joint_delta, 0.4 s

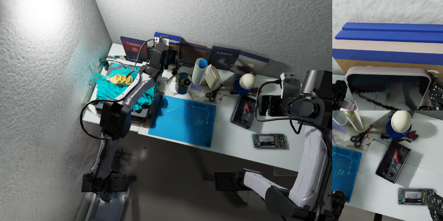R joints -13 77 98 -85 -5 -12, 271 -355 299, 45 -1 -89, 0 -100 1, 94. L joints -28 143 123 -7 -19 -6, 637 35 133, 89 -11 -44, -15 -99 -5, 94. Camera 40 16 903, 33 1 -95, -1 -100 -1

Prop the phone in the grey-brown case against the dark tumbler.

L504500502501522511500
